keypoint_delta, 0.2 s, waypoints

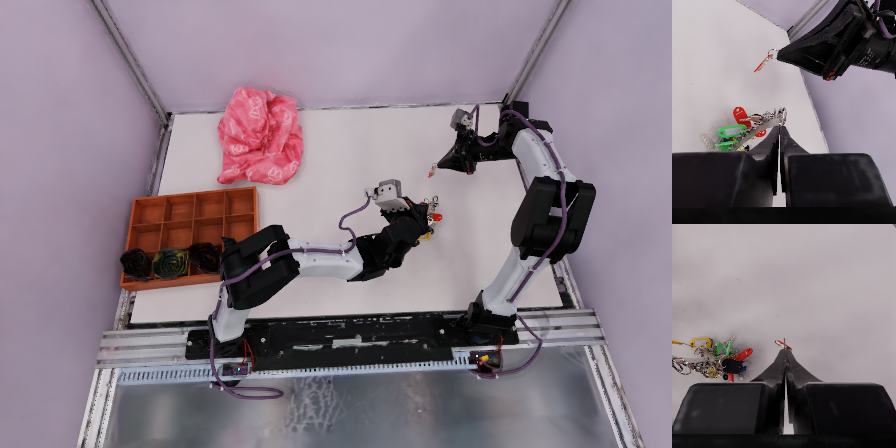R 274 788 594, -84 47 26, 30 2 95, 2. L 208 777 457, 41 14 90, 71 -68 -21, 2. Camera 947, 0 89 47, 100 0 0

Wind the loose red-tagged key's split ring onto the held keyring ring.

R500500500501499504499499496 L493501491491499504497493501
